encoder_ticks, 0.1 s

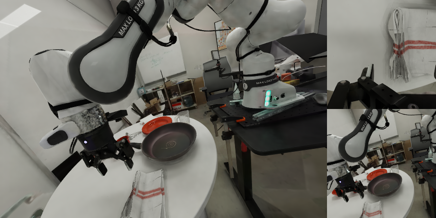R joints 28 45 2 -85 -4 130 -61, 627 354 146, 2 -2 -100, -100 -6 -2, 88. Camera 376 574 380, 20 -93 -30, -95 -11 -30
2364,2555,2076,1084,2001,3533,1353,88

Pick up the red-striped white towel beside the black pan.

2355,2541,2087,1072,2011,3524,1340,88
